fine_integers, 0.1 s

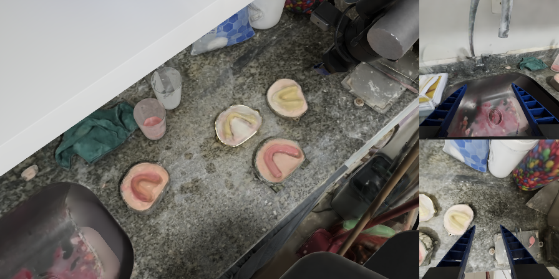R 391 -512 293, 41 -9 -91, 9 -99 14, 55. L 441 323 314, 94 -24 -25, -24 -97 1, 102. Camera 154 42 1093, 30 -26 -92, -66 -75 0
39069,-51208,29276,29506,1742,6329,5523,44071,32325,31380,23464,-2717,18206,10220

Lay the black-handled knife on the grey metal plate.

42395,-45309,30714,29247,1558,8127,5611,44071,32325,31381,23464,-2717,18206,10220
